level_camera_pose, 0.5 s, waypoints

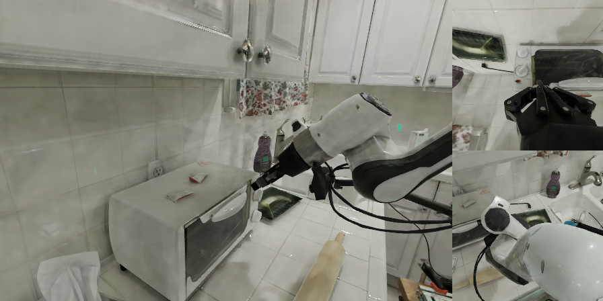R 94 277 585, -59 71 39, -56 -1 -83, 0. Camera 471, 1 29 96, 100 -4 0
R523569396441571539444499417000

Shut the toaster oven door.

R521571397442572538445500416000
